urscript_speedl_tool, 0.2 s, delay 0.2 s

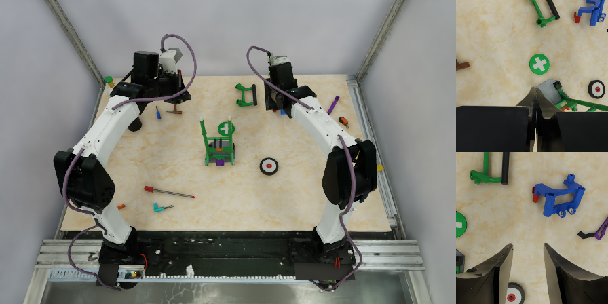R 140 758 628, -1 67 74, 99 -8 8, 37. L -159 703 617, 52 57 64, 85 -30 -44, 0. Camera 946, -3 87 49, 100 4 0

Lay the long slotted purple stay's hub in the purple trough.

speedl(in_tool([-0.002, 0.107, 0.072, -0.25, 0.12, 0.21]), a=5) # right
rq_move(148) # right
speedl(in_tool([0.000, 0.000, 0.000, 0.00, 0.00, 0.00]), a=5) # left
rq_move(255) # left
